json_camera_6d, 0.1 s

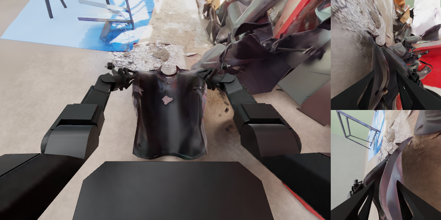R 187 -181 719, -63 -37 68, 49 48 72, 49. L -165 -179 713, 63 -36 69, 50 -48 -72, 48. Base. Camera 751, 0 -50 -86
{"right": {"position": [0.187, -0.181, 0.719], "rotation": [0.595, -0.795, 0.120, 0.495, 0.480, 0.724], "gripper": 0.049}, "left": {"position": [-0.165, -0.179, 0.713], "rotation": [-0.593, -0.796, 0.123, 0.500, -0.484, -0.718], "gripper": 0.048}, "base": [0.000, 0.000, 0.000]}

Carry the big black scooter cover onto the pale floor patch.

{"right": {"position": [0.189, -0.178, 0.718], "rotation": [0.589, -0.797, 0.134, 0.491, 0.485, 0.724], "gripper": 0.085}, "left": {"position": [-0.169, -0.176, 0.712], "rotation": [-0.589, -0.798, 0.128, 0.503, -0.486, -0.715], "gripper": 0.085}, "base": [0.000, 0.000, 0.000]}
